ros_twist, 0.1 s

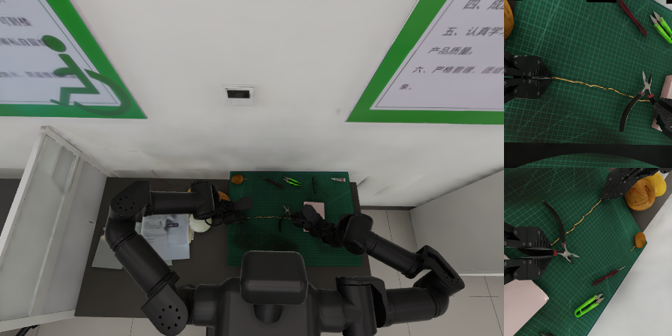R 326 -153 58, 39 40 -83, 73 -68 1, 12. L 324 83 22, 8 -33 -94, -97 -24 0, 0. Camera 71 45 1221, 39 0 -92, 2 -100 1

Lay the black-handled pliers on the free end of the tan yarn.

right_twist: {linear: {x: -0.029, y: 0.142, z: -0.027}, angular: {x: 0.00, y: 0.00, z: 0.00}}
right_gripper: {position: 0.000}
left_twist: {linear: {x: 0.000, y: 0.000, z: 0.000}, angular: {x: 0.13, y: 0.03, z: -0.11}}
left_gripper: {position: 0.000}
